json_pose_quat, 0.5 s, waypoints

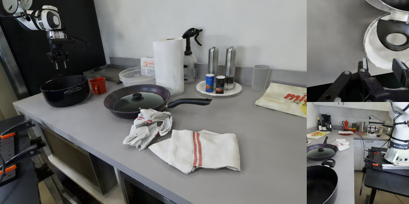R 439 610 151, -12 -3 -99, -98 -16 13, 45. Camera 265 -664 398, 50 75 -44, 80 -59 -9
{"arm": {"position": [0.439, 0.610, 0.151], "rotation": [0.052, 0.762, -0.645, -0.037], "gripper": 0.045}}

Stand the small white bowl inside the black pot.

{"arm": {"position": [0.437, 0.628, 0.076], "rotation": [0.058, 0.757, -0.651, -0.028]}}
